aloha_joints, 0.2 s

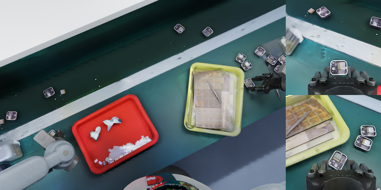R joints 20 14 -85 71 52 -3 -45, 462 -482 14, 31 39 -87, 78 -63 0, 47. L joints 147 10 -71 -127 -128 -27 -61, 321 408 14, 36 35 -87, 70 -72 0, 44. Camera 123 40 1197, 28 -3 -96, -11 -99 0
[2.572, 0.175, -1.236, -2.215, -2.227, -0.477, -1.071, 0.42, 0.344, 0.237, -1.480, 1.232, 0.906, -0.060, -0.789, 0.45]

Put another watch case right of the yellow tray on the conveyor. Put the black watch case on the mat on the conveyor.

[2.572, 0.175, -1.236, -2.215, -2.227, -0.477, -1.071, 0.32, 0.341, 0.236, -1.480, 1.234, 0.909, -0.052, -0.782, 0.25]
